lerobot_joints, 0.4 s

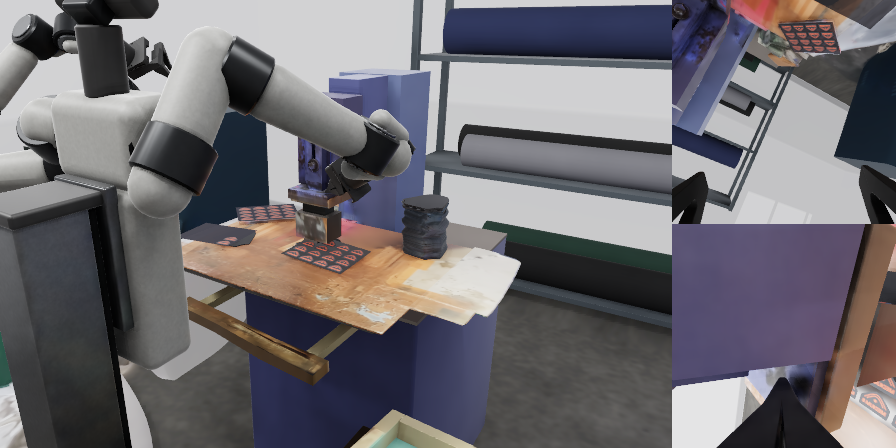R joints -54 26 -48 -66 112 54 -5, 546 3 171, 20 83 -52, 17 -55 -82, 0. L joints 43 71 127 -141 30 -36 -90, 275 254 422, 79 1 -61, -33 85 -41, 89. Camera -492 -701 534, 79 52 -34, 55 -83 0
{"right_j1.pos": -54.1, "right_j2.pos": 26.1, "right_j3.pos": -47.7, "right_j4.pos": -66.3, "right_j5.pos": 111.7, "right_j6.pos": 53.6, "right_j7.pos": -4.8, "right_grip.pos": 0, "left_j1.pos": 42.6, "left_j2.pos": 70.6, "left_j3.pos": 127.4, "left_j4.pos": -141.3, "left_j5.pos": 29.6, "left_j6.pos": -36.0, "left_j7.pos": -89.8, "left_grip.pos": 99}

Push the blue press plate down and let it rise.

{"right_j1.pos": -52.6, "right_j2.pos": 26.3, "right_j3.pos": -48.8, "right_j4.pos": -66.2, "right_j5.pos": 110.2, "right_j6.pos": 52.5, "right_j7.pos": -5.1, "right_grip.pos": 0, "left_j1.pos": 42.6, "left_j2.pos": 70.6, "left_j3.pos": 127.4, "left_j4.pos": -141.3, "left_j5.pos": 29.6, "left_j6.pos": -36.0, "left_j7.pos": -89.8, "left_grip.pos": 99}
